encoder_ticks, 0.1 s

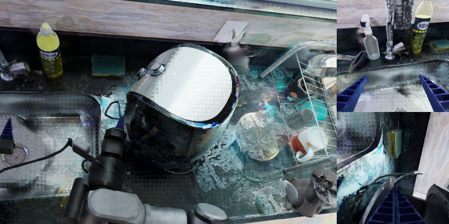R joints -32 -24 63 -113 41 95 -100, 443 -121 73, 92 -20 -35, 35 -3 94, 5. L joints 12 11 -1 -133 16 39 94, 438 214 103, 95 -15 -28, -16 -99 1, 103. Camera 146 -19 866, 36 -28 -89, -11 -96 26
1683,1772,2768,761,2520,3133,911,5,2187,2178,2039,537,2234,2492,3118,103

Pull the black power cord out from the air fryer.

1684,1770,2767,761,2518,3133,913,0,2187,2178,2039,537,2234,2492,3118,103
